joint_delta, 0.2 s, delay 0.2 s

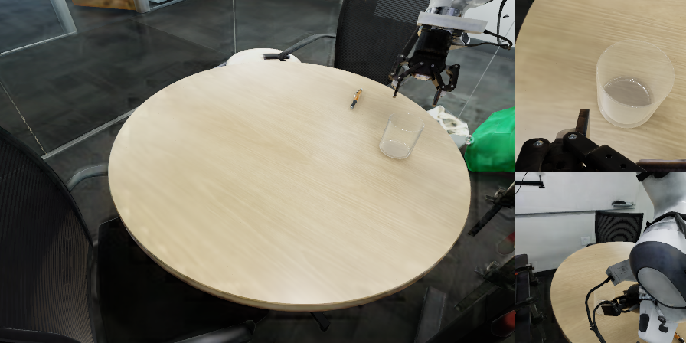R joints -39 42 -1 -102 30 108 24, 458 -226 113, -8 69 -72, 99 12 0, 88. Camera 445 538 512, 37 -61 -70, -85 -53 1

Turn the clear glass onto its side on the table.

R492493502489514495498500
